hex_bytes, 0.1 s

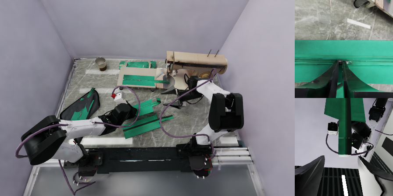R 108 670 390, -92 38 -8, 17 20 -96, 62. L -61 770 378, 32 49 81, 83 -56 2, 10. Camera 861, 2 86 51, 100 -2 0

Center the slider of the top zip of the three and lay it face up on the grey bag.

8088257C27EC7E76D149B8937BB7A386D7ED83AFFF
